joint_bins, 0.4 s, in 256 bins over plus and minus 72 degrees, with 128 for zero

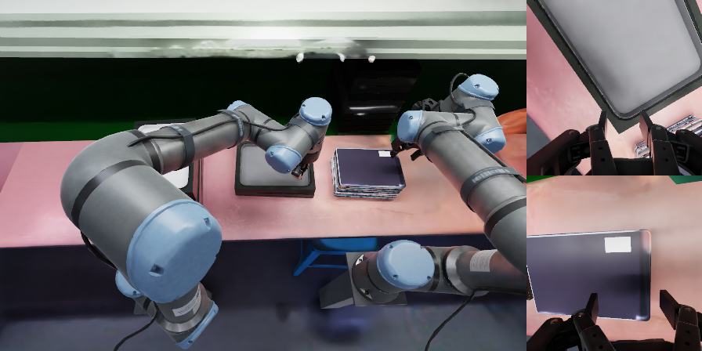R joints -95 -79 -127 -64 100 -3, 358 -450 164, 0 17 -98, -5 -98 -17, 71. L joints -130 -101 -110 -56 90 -97, 327 -115 134, 4 -3 -100, 83 -55 5, 40. Camera -135 44 943, 48 -3 -87, -3 -100 2

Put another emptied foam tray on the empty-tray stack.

128 128 128 128 128 128 204 137 139 114 127 127 97 114
